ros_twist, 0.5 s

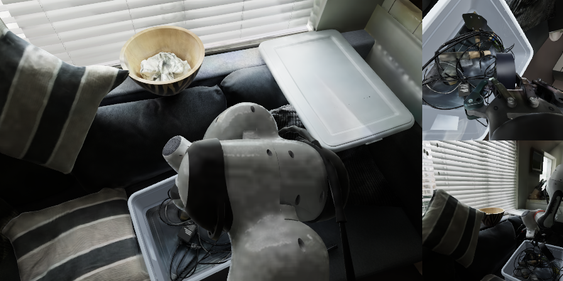R 452 -147 231, -27 -40 -87, -62 -62 48, 50. Camera 137 4 1179, 51 -16 -85, -31 -95 0

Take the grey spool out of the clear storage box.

twist: {linear: {x: -0.002, y: -0.014, z: 0.047}, angular: {x: 0.13, y: -0.02, z: -0.06}}
gripper: {position: 0.010}
